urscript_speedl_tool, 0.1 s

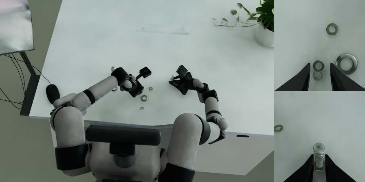R 176 1285 824, -77 46 44, 50 0 87, 17. L 5 1274 764, 33 91 24, 60 -1 -80, 31. Camera 1297, 0 86 51, 100 0 0

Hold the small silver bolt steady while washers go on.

speedl(in_tool([0.000, 0.000, 0.000, 0.00, 0.00, 0.00]), a=5) # right
rq_move(255) # right
speedl(in_tool([-0.013, 0.000, 0.023, 0.00, 0.00, 0.00]), a=5) # left
rq_move(167) # left
